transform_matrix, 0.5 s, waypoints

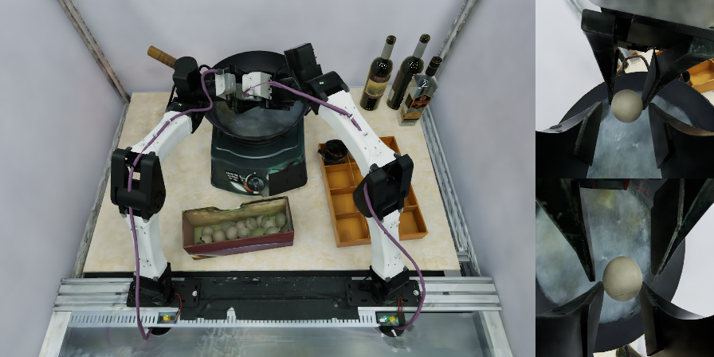R 492 -3 271, 46 68 -57, 79 -2 61, 40. L 484 23 291, 5 -100 2, -88 -6 -47, 57. Camera -154 -25 959, 48 3 -88, 0 -100 -4
right matrix: -0.401 0.792 0.460 0.492 0.732 -0.024 0.680 -0.003 0.550 0.610 -0.570 0.271; gripper: 0.040
left matrix: -0.468 -0.882 0.053 0.484 -0.007 -0.056 -0.998 0.023 0.883 -0.468 0.020 0.291; gripper: 0.057

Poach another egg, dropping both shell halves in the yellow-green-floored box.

right matrix: -0.400 0.792 0.462 0.492 0.734 -0.025 0.679 -0.003 0.549 0.611 -0.571 0.271; gripper: 0.029
left matrix: -0.466 -0.883 0.054 0.484 -0.008 -0.057 -0.998 0.023 0.885 -0.466 0.019 0.290; gripper: 0.048
